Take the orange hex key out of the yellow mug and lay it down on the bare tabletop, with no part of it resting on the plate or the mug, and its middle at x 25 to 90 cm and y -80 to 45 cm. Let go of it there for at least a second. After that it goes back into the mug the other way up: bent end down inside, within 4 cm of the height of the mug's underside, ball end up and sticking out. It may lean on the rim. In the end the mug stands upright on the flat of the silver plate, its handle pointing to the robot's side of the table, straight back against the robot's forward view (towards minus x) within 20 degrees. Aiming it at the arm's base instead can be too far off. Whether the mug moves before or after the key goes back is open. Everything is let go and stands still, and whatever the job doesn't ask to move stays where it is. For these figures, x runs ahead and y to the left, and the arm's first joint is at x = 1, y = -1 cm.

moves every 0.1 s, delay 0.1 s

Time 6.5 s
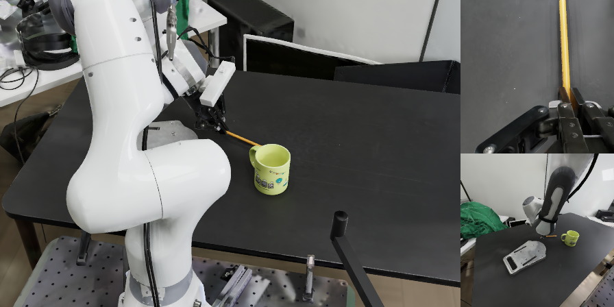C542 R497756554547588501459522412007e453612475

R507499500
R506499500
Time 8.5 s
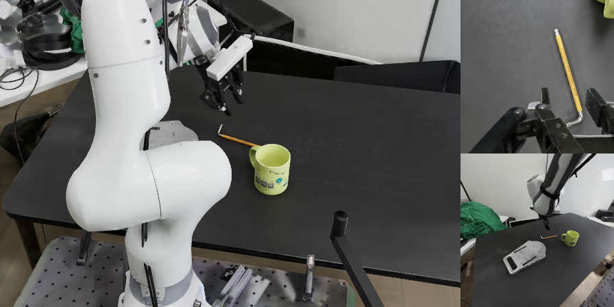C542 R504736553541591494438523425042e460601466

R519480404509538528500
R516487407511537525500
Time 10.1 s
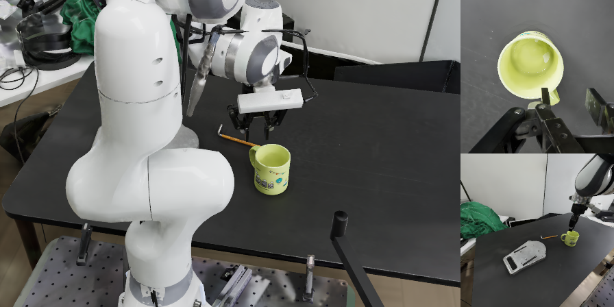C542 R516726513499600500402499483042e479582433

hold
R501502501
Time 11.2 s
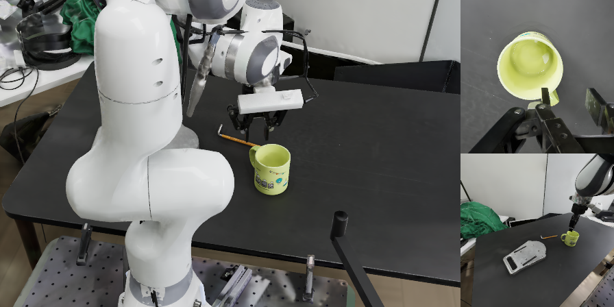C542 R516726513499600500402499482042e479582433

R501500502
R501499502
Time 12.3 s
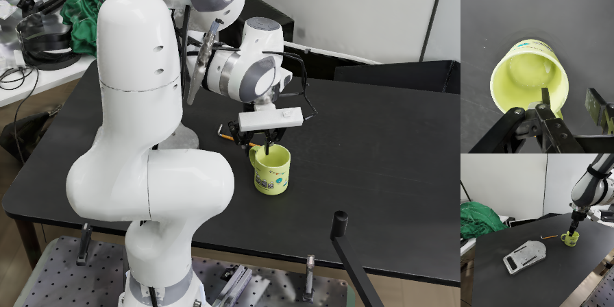C542 R516737511498600500402498483041e478585442

R500516496500499500460
R501507498500499500469
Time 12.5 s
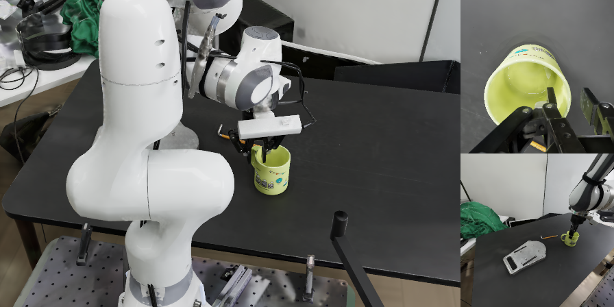C542 R516741510499600499402499483030e478587446

R501501499501500500470
R501499500501500500479
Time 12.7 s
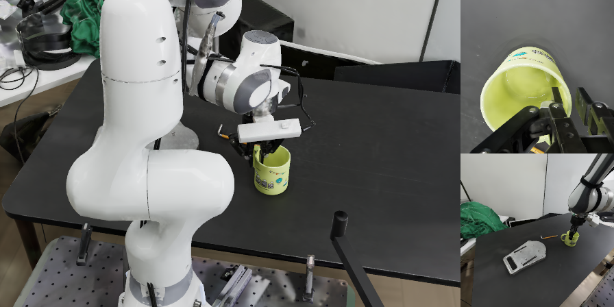C542 R516743509499600499402499482021e478588448

R500498500501500500488
R499499498500500501494
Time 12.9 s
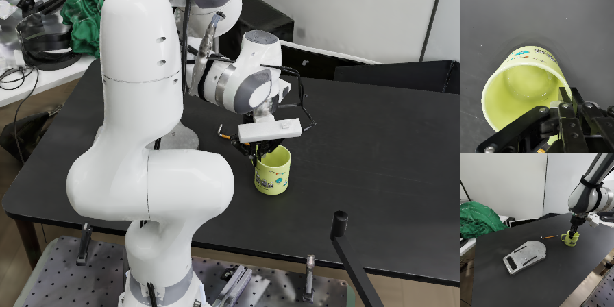C542 R516743510499600500402499482006e478588448

R500493498500498501494
R500487498500495501494
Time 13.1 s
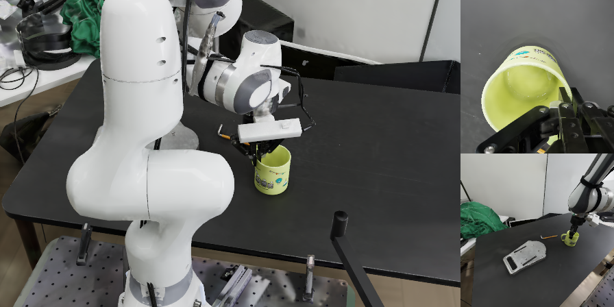C542 R516743510499600500402499482006e478588448

R498474499500489501494
R497462500500484501494
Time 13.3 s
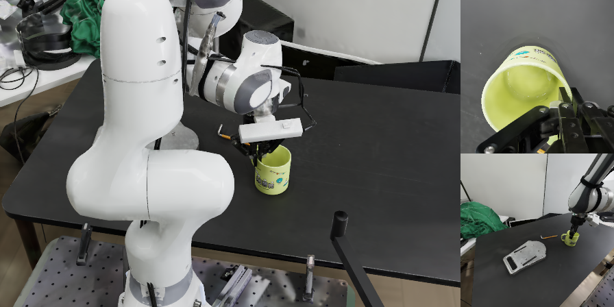C542 R517743510500600499402499479006e478587447

R486457504500473501494
R476457508500465502494
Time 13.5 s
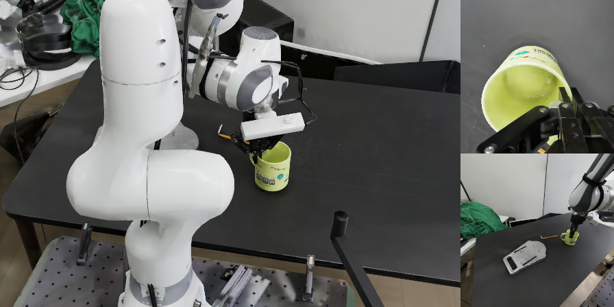C542 R516741510500600499403500474006e478587446

R461466514500454502494
R449476519500446501494
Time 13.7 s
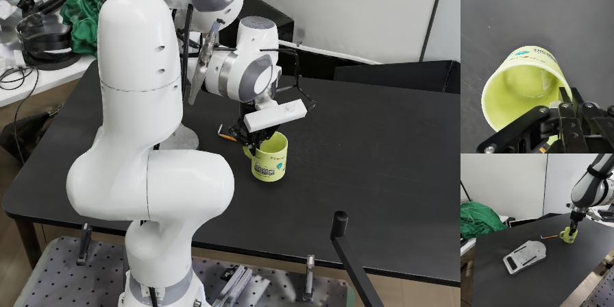C542 R515736512500600499409500459006e478585441

R441485522499441501494
R439490523499438500494
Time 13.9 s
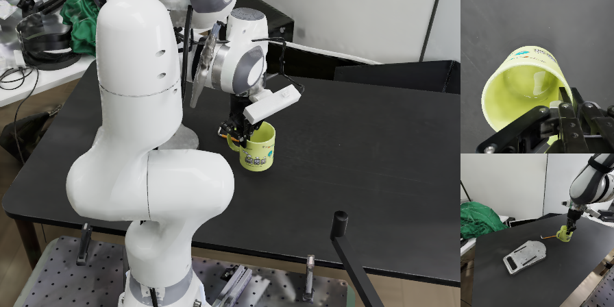C542 R506732515499600500427500431006e477584438

R441491524498437500494
R444491527498437499494
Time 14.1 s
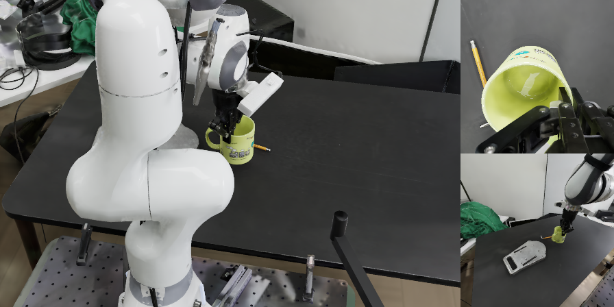C542 R496732519499600500453500412006e475583438

R447491529498438499494
R448493530499438499494
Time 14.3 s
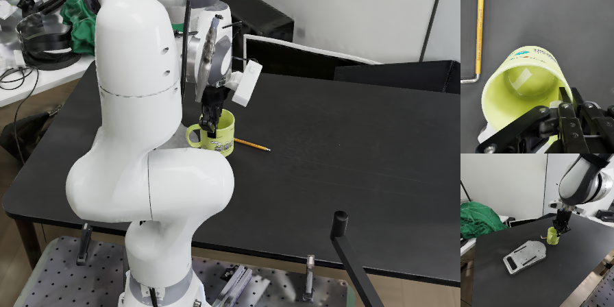C542 R487731522499600500483500401006e473584439

R449495530498438498494
R449496530498438498494
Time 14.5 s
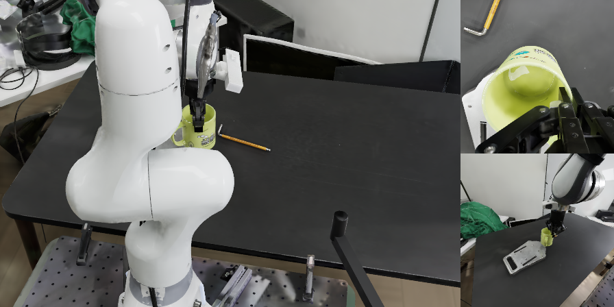C542 R481730525499600501507501400006e472584440

R456500526498445498494
R463503523498452498494
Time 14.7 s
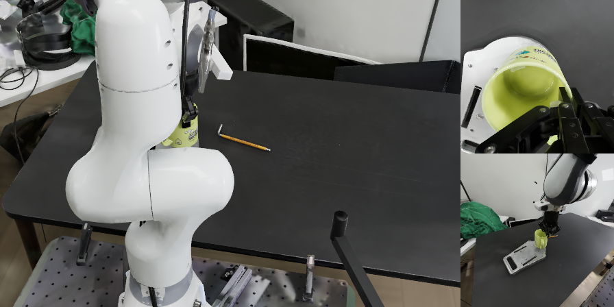C542 R471730530499600501545501411006e469585443

R478510516498465498494
R490516510498475498494
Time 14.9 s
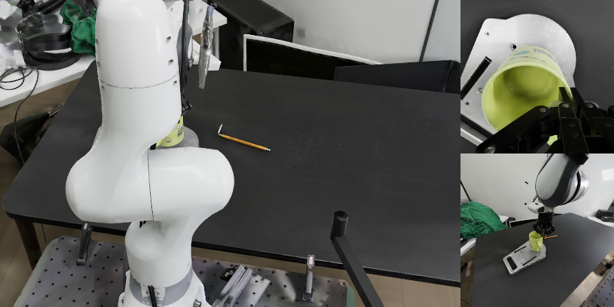C542 R465731533499600501565501424006e468586446

R498517506498485498494
R502515505499492498494
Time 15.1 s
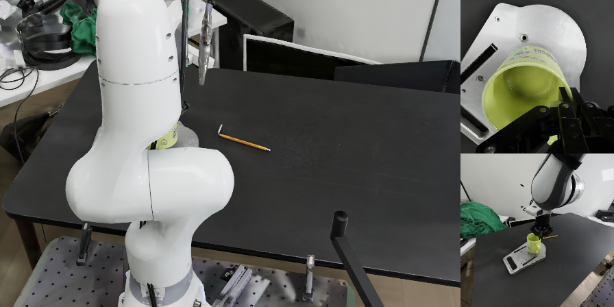C542 R463734533499600500573500432006e467588448

R502508506500496498494
R502502507
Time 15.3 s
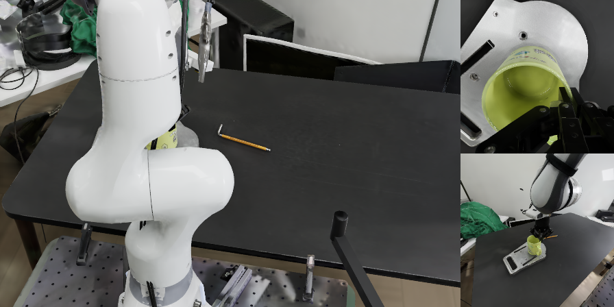C542 R463737533500600498576499435006e467589451

R501498507
R501496507
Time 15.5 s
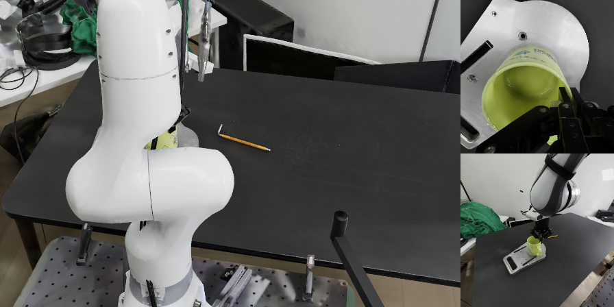C542 R463738533500600498576499435006e467589452

R501496506
R501496505
